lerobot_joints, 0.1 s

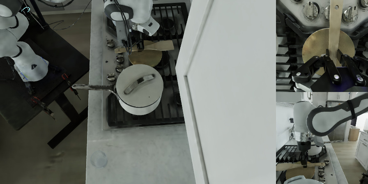R joints 19 18 22 -99 -6 115 -7, 493 401 105, -3 1 -100, -75 66 3, 23. Camera 961 -126 983, -31 34 -89, 75 66 -1
{"j1.pos": 19.0, "j2.pos": 17.7, "j3.pos": 22.2, "j4.pos": -99.2, "j5.pos": -5.8, "j6.pos": 115.3, "j7.pos": -7.1, "grip.pos": 26}

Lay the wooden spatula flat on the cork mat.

{"j1.pos": 19.8, "j2.pos": 18.3, "j3.pos": 21.6, "j4.pos": -99.1, "j5.pos": -7.7, "j6.pos": 116.5, "j7.pos": -4.6, "grip.pos": 0}
